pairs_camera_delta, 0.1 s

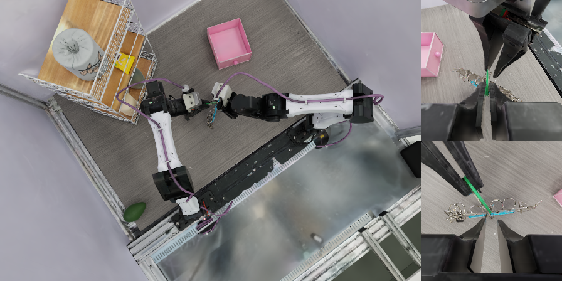R 37 -133 1035, -74 -24 63, 37 -92 9, 20. L -16 -131 990, 94 -23 27, 27 96 -13, 4. Camera 1181, 0 -11 -99

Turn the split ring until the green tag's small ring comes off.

R: position x=-5 y=-1 z=-10 rotation rx=+0.0 ry=-1.4 rz=+0.1 grip=+1 | L: position x=+0 y=+0 z=+0 rotation rx=+0.1 ry=+0.0 rz=+0.0 grip=-4
